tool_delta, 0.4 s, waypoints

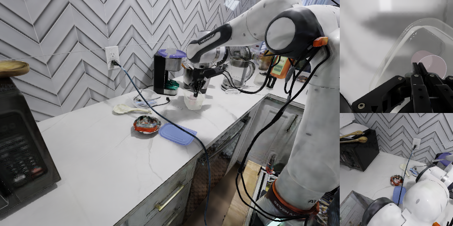R 184 433 877, 1 100 -1, -73 0 -68, 4. Camera 504, 4 55 84, 100 -7 0

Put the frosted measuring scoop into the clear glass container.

R504499510500498497496
